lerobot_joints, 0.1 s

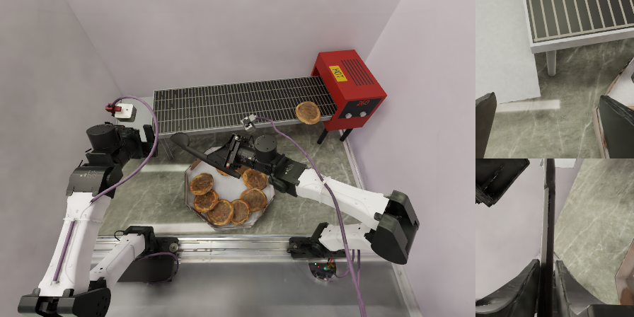R joints 51 75 53 12 -9 55, 227 67 292, 49 86 -17, 40 -39 -83, 14. L joints -2 49 57 -34 1 0, 286 296 288, 90 -3 -43, -3 -100 0, 81. Camera -121 -3 856, 51 -1 -86, -1 -100 1
{"right_j1.pos": 50.7, "right_j2.pos": 74.8, "right_j3.pos": 53.1, "right_j4.pos": 12.1, "right_j5.pos": -9.0, "right_j6.pos": 55.4, "right_grip.pos": 17, "left_j1.pos": -1.7, "left_j2.pos": 48.8, "left_j3.pos": 57.1, "left_j4.pos": -33.5, "left_j5.pos": 0.7, "left_j6.pos": 0.1, "left_grip.pos": 95}

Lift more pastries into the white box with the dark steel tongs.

{"right_j1.pos": 53.1, "right_j2.pos": 77.8, "right_j3.pos": 58.8, "right_j4.pos": 12.4, "right_j5.pos": 6.6, "right_j6.pos": 45.5, "right_grip.pos": 0, "left_j1.pos": -1.7, "left_j2.pos": 48.8, "left_j3.pos": 57.1, "left_j4.pos": -33.5, "left_j5.pos": 0.7, "left_j6.pos": 0.1, "left_grip.pos": 95}
